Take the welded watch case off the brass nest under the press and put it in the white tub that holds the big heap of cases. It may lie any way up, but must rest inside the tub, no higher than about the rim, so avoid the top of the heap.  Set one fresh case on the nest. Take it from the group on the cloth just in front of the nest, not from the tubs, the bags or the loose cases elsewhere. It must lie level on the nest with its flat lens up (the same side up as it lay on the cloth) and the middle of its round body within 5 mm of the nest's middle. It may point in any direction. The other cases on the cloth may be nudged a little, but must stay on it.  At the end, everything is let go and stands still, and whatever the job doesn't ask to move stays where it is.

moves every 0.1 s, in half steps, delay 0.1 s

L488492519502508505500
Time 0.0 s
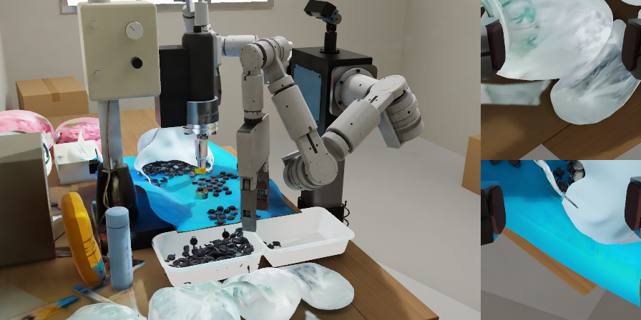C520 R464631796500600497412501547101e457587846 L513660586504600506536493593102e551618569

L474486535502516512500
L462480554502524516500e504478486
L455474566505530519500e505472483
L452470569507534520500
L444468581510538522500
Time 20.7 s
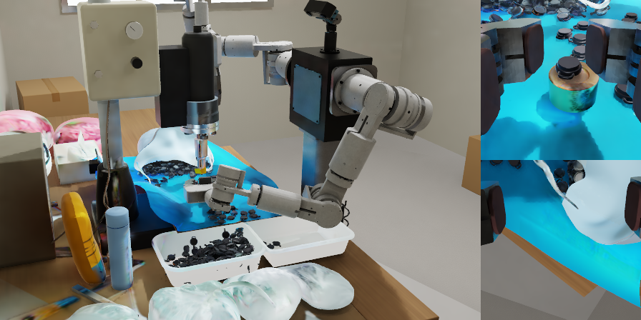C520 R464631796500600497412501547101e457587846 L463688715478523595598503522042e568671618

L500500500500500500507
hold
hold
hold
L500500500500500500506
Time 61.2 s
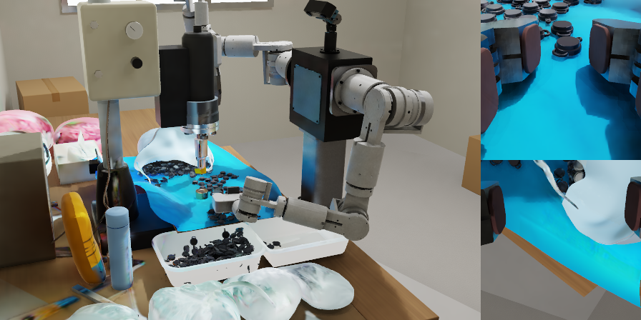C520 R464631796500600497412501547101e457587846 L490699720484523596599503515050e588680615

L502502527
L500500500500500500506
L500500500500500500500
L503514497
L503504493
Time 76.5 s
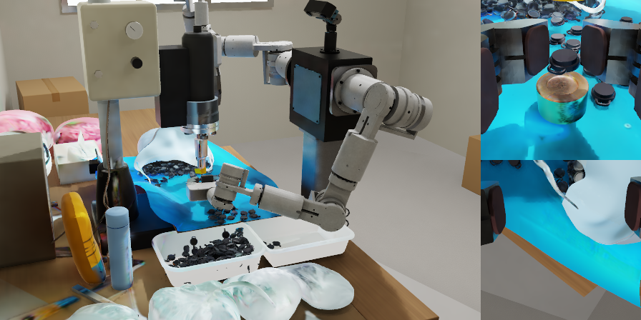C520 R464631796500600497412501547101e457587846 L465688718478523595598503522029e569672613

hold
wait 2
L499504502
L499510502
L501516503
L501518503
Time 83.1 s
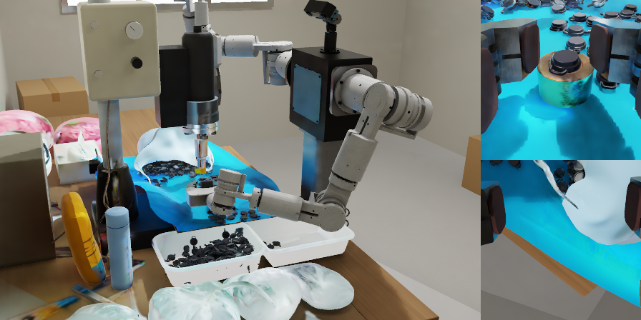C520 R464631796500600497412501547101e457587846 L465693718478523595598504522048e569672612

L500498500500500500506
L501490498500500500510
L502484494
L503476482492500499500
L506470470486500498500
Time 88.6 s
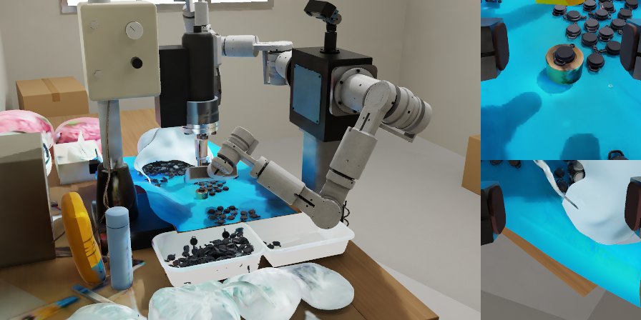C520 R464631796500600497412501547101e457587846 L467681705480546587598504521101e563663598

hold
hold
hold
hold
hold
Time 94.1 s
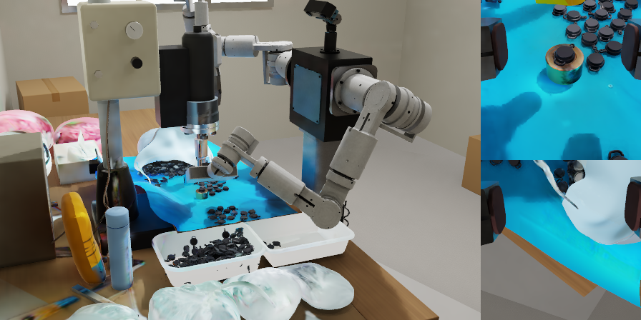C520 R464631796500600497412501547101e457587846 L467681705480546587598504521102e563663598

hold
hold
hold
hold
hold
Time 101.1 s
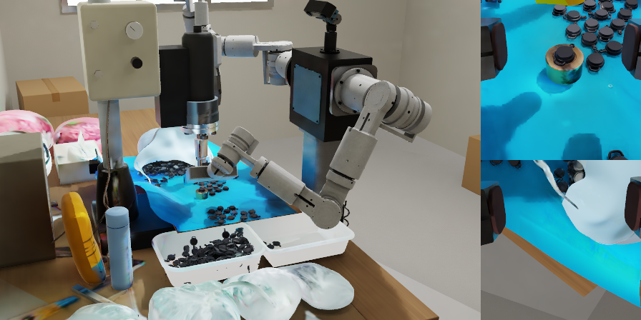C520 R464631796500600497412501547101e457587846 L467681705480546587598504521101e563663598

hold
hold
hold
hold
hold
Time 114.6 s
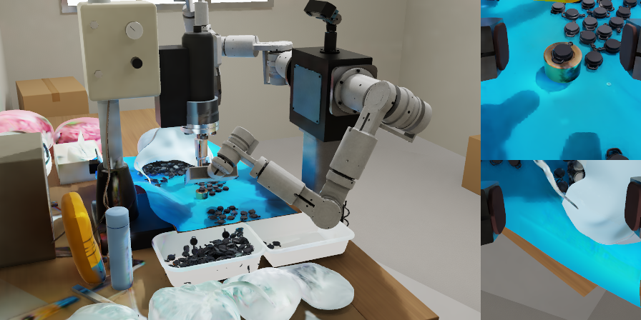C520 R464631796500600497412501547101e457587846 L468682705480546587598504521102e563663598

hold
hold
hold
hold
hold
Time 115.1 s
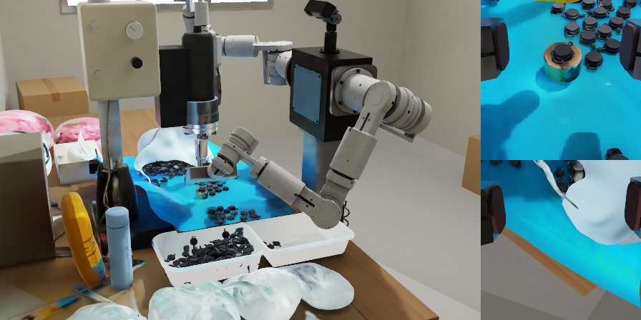C520 R464631796500600497412501547101e457587846 L468682705480546587598504521101e563663598

hold
hold
hold
hold
hold
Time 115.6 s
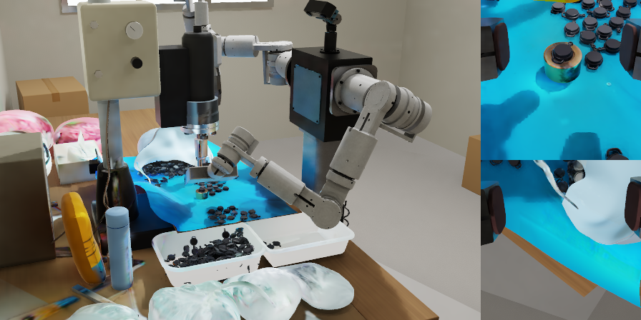C520 R464631796500600497412501547101e457587846 L468682705480546587598504521101e563663598

hold
hold
hold
hold
hold
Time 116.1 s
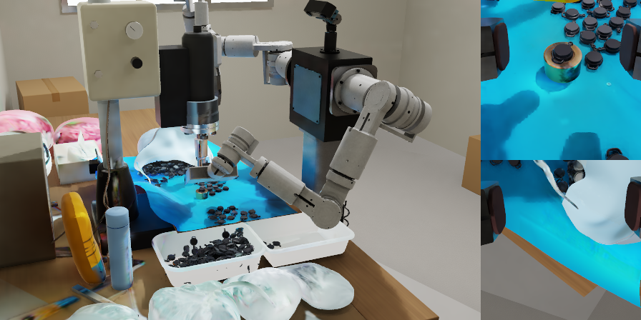C520 R464631796500600497412501547101e457587846 L468682705480546587598504521101e563663598

hold
hold
hold
hold
hold
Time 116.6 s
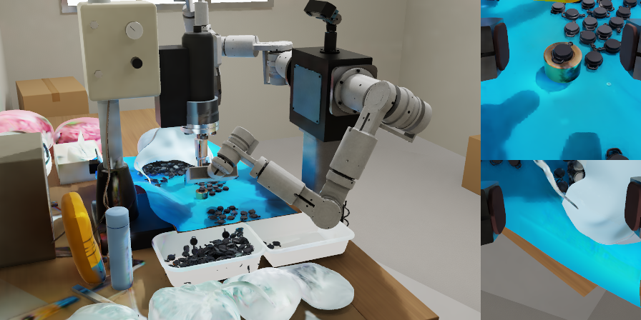C520 R464631796500600497412501547101e457587846 L468682705480546587598504521101e563663598

hold
hold
hold
hold
hold
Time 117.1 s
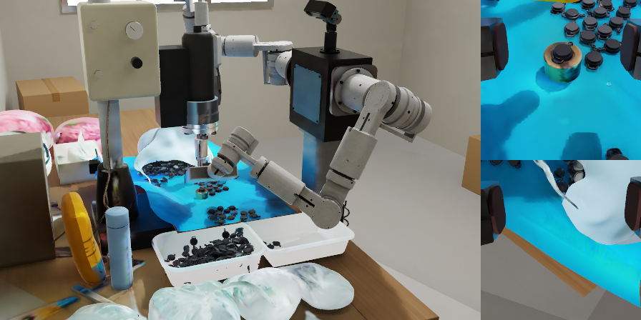C520 R464631796500600497412501547101e457587846 L468682705480546587598504521101e563663598

hold
hold
hold
hold
hold
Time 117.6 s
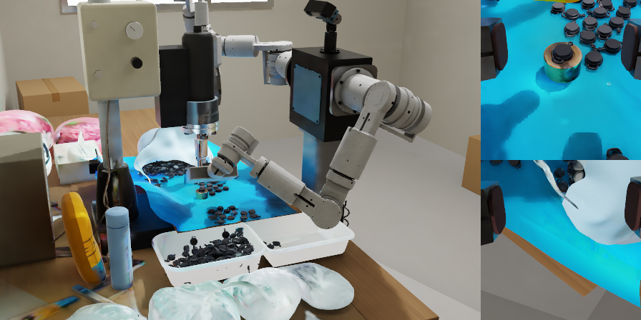C520 R464631796500600497412501547101e457587846 L468682705480546587598504521101e563663598

hold
hold
hold
hold
hold
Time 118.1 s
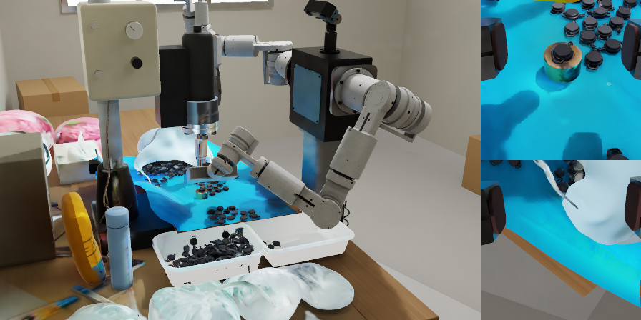C520 R464631796500600497412501547101e457587846 L468682705480546587598504521102e563663598

hold
hold
hold
hold
hold
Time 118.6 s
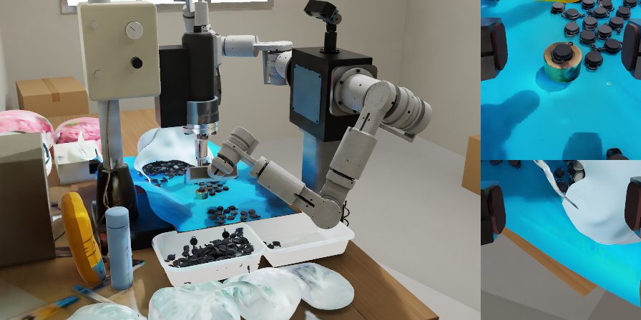C520 R464631796500600497412501547101e457587846 L468682705480546587598504521102e563663598

hold
hold
hold
hold
hold
hold
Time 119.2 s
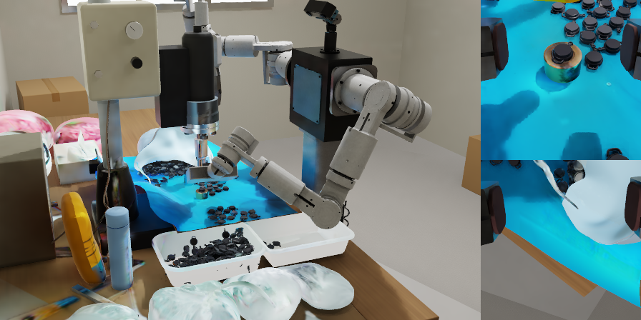C520 R464631796500600497412501547101e457587846 L468682705480546587598504521101e563663598

hold
hold
hold
hold
hold
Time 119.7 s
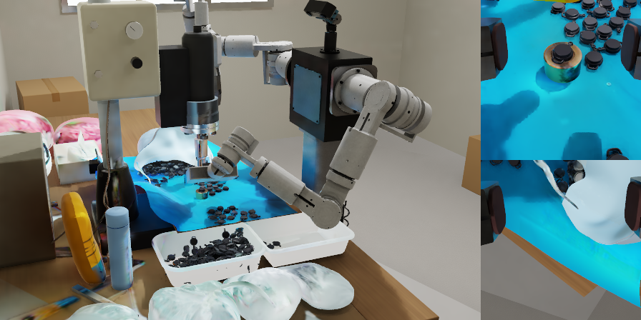C520 R464631796500600497412501547101e457587846 L468682705480546587598504521101e563663598

hold
hold
hold
hold
hold
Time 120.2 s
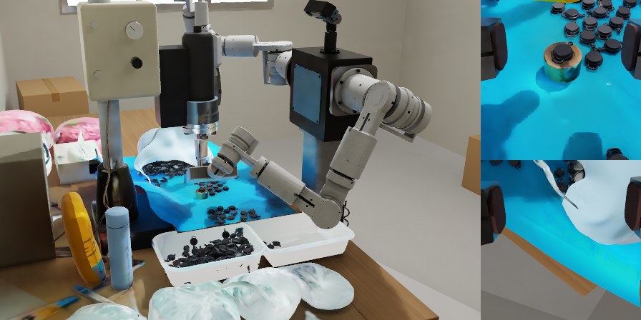C520 R464631796500600497412501547101e457587846 L468682705480546587598504521102e563663598

hold
hold
hold
hold
hold
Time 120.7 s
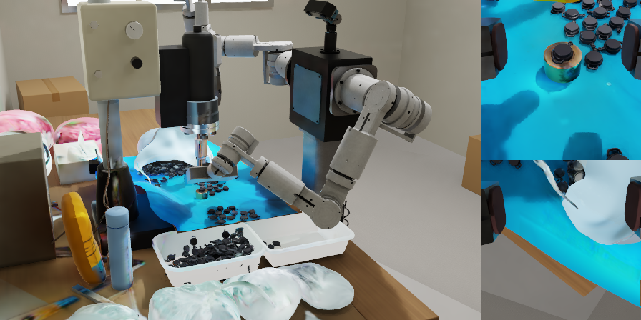C520 R464631796500600497412501547101e457587846 L468682705480546587598504521102e563663598

hold
hold
hold
hold
hold
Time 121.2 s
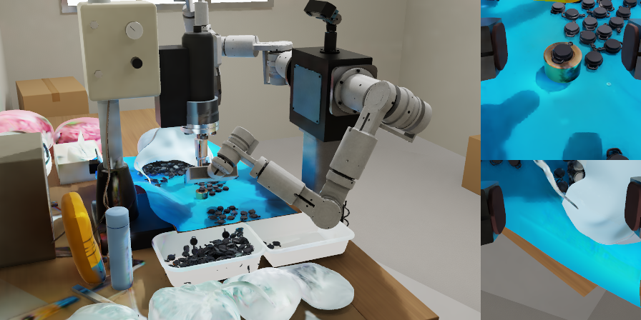C520 R464631796500600497412501547101e457587846 L468682705480546587598504521102e563663598

hold
hold
hold
hold
hold
hold
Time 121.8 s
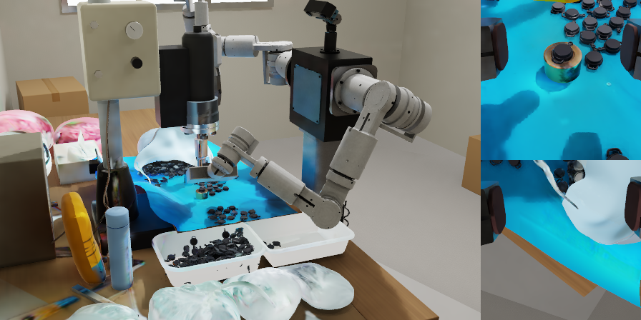C520 R464631796500600497412501547101e457587846 L468682705480546587598504521101e563663598

hold
hold
hold
hold
hold
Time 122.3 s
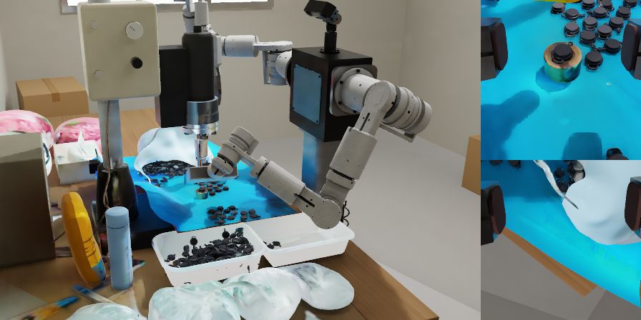C520 R464631796500600497412501547101e457587846 L468682705480546587598504521101e563663598

hold
hold
hold
hold
hold
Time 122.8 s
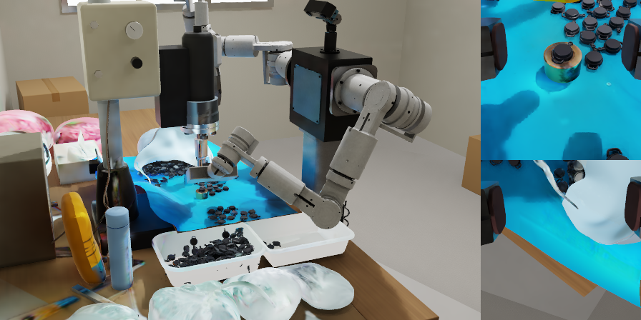C520 R464631796500600497412501547101e457587846 L468682705480546587598504521102e563663598

hold
hold
hold
hold
hold
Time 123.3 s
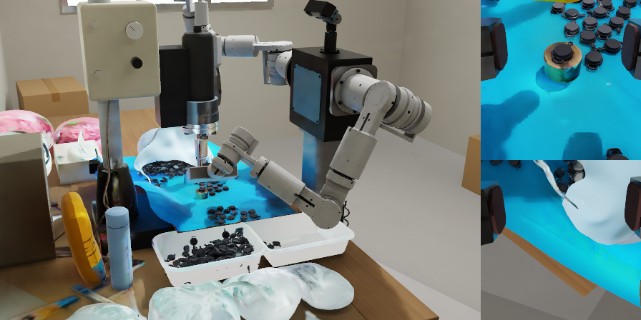C520 R464631796500600497412501547101e457587846 L468682705480546587598504521101e563663598

hold
hold
hold
hold
hold
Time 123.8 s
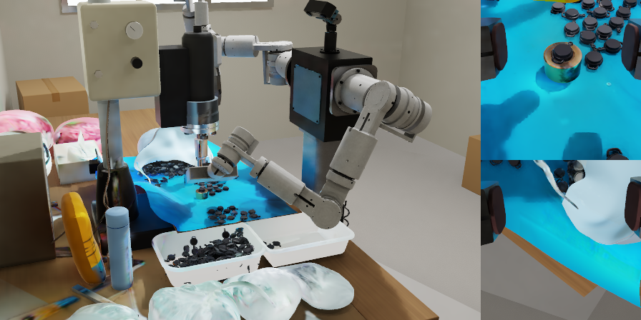C520 R464631796500600497412501547101e457587846 L468682705480546587598504521102e563663598

hold
hold
hold
hold
hold
hold
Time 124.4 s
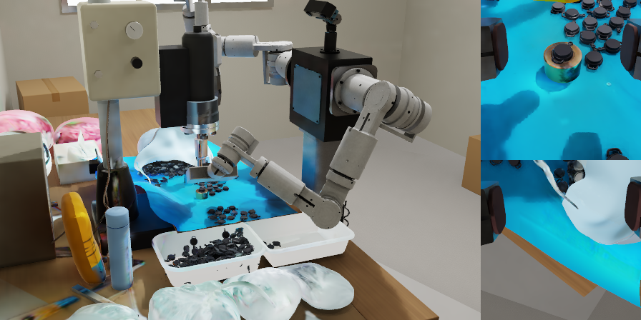C520 R464631796500600497412501547101e457587846 L468682705480546587598504521102e563663598

hold
hold
hold
hold
hold
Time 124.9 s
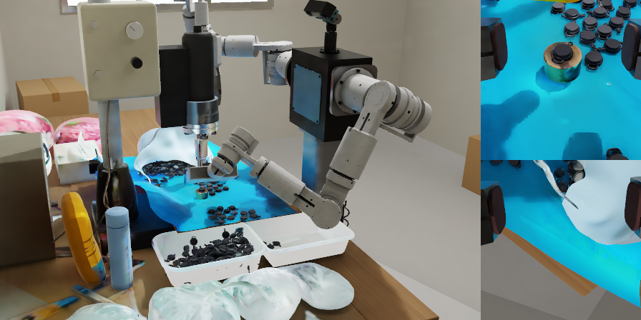C520 R464631796500600497412501547101e457587846 L468682705480546587598504521102e563663598

hold
hold
hold
hold
hold
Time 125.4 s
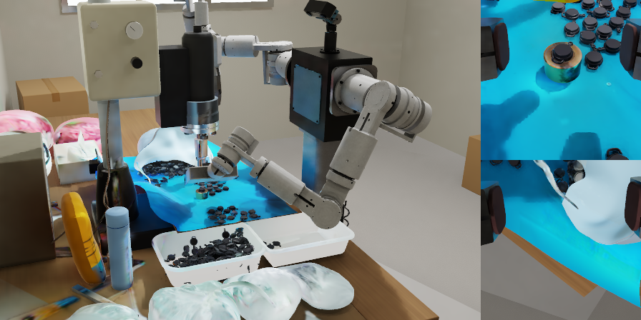C520 R464631796500600497412501547101e457587846 L468682705480546587598504521101e563663598

done
